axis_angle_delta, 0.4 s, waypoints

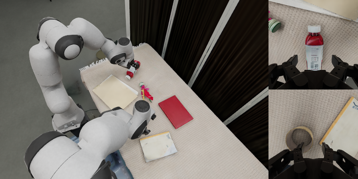R 339 -97 99, 0 0 -100, 29 -96 0, 46. L 541 372 103, 20 13 -97, -54 84 0, 85. Camera 148 -352 1070, 27 46 -85, 86 -51 0

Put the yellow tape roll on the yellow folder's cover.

right position: 0.1 0.2 -5.6; rotation: 0.33 -0.34 0.88 0.5; gripper: 4.6
left position: 1.1 0.7 -5.6; rotation: -0.99 -0.03 0.16 0.2
